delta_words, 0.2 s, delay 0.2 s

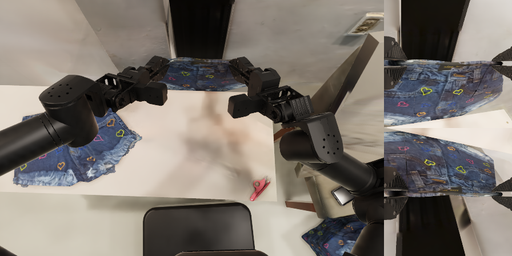R 131 660 377, -38 56 74, -1 -80 60, 9. L -87 662 381, 42 55 73, -2 80 -59, 9. Camera 913, 0 97 26, 100 0 0

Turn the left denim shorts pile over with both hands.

R left 2 down 39 near 89 tipaway 5 close 9 L down 37 near 90 tipaway 4 close 9
